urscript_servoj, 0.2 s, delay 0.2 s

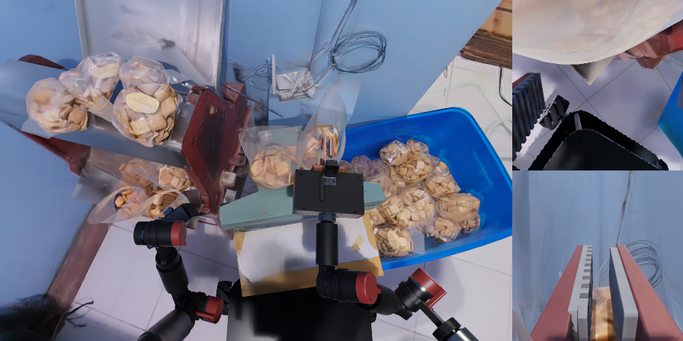R joints 149 -119 -134 -85 -45 82 42, 512 4 272, 100 -4 3, -4 -100 -1, 8. L joints -109 -102 96 -130 13 132 -37, 389 389 -41, 28 -3 -96, 59 -78 20, 70. Camera 211 132 895, 35 4 -94, 4 -100 -3
servoj([2.5991, -2.0832, -2.3408, -1.4868, -0.7795, 1.4257, 0.7317]) # right
rq_move(226) # right
servoj([-1.8963, -1.7741, 1.6741, -2.2620, 0.2230, 2.3037, -0.6377]) # left
rq_move(0) # left

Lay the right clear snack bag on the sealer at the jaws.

servoj([2.5723, -2.0819, -2.3021, -1.5702, -0.7873, 1.4356, 0.6447]) # right
rq_move(245) # right
